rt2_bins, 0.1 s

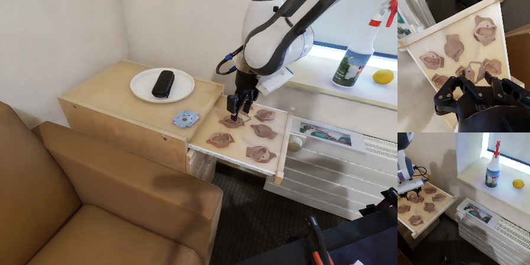R 580 128 35, -2 1 -100, -47 88 2, 62. Camera 45 432 492, 70 -21 -68, -24 -97 5

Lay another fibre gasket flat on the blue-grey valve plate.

0 134 149 131 129 129 152 127
